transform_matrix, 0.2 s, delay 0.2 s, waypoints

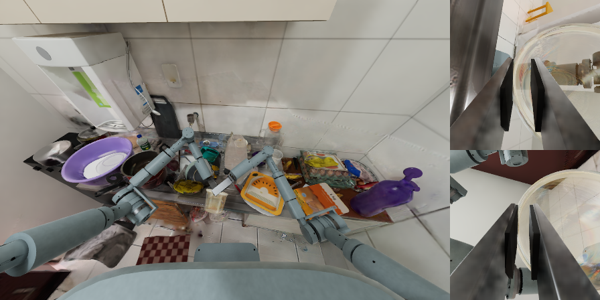R 360 42 177, -56 80 -20, 32 -2 -95, 9. L 390 38 99, -70 -48 -53, -61 -1 80, 14. Base. Camera 123 1 680, 69 0 -72, -1 -100 -1
right matrix: 0.762 0.319 -0.564 0.360 0.599 -0.015 0.801 0.042 0.247 -0.948 -0.202 0.177; gripper: 0.009
left matrix: 0.387 -0.605 -0.696 0.390 -0.877 -0.008 -0.481 0.038 0.285 0.796 -0.534 0.099; gripper: 0.014
base: 0.000 0.000 0.000

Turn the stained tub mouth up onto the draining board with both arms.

right matrix: 0.742 0.388 -0.546 0.363 0.604 -0.034 0.796 0.040 0.291 -0.921 -0.259 0.174; gripper: 0.000
left matrix: 0.364 -0.664 -0.653 0.400 -0.872 0.004 -0.489 0.035 0.327 0.748 -0.578 0.099; gripper: 0.009
